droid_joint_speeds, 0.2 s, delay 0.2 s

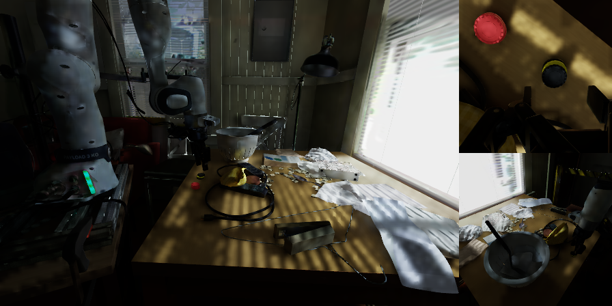R joints 0 6 3 -165 -6 177 0, 368 34 52, 10 2 -99, -16 99 0, 63. Camera 182 -676 324, 38 88 -28, 92 -40 2

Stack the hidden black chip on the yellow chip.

[0.06, -0.31, -0.07, 0.01, 0.03, -0.31, -0.06, 0.00]
